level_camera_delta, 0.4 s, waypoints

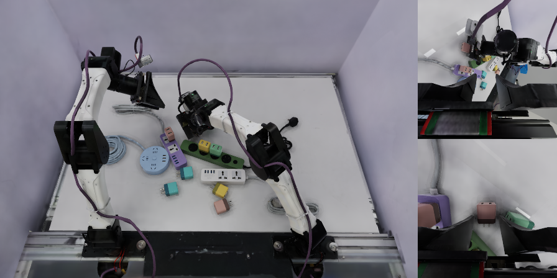R -55 914 600, -28 86 43, 83 0 55, 61. L -173 722 581, 85 52 11, 51 -74 -45, 52. Camera 934, -1 85 52, 100 1 0

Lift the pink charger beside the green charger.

R500498500500500500459 L500500500500500500499
